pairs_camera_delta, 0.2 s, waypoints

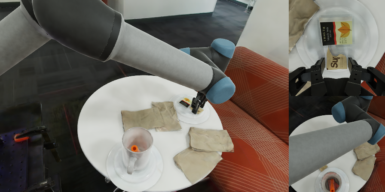R 236 50 783, -8 74 67, 71 -43 56, 48. Camera 577, 8 -74 -67

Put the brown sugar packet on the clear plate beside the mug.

grip=+6
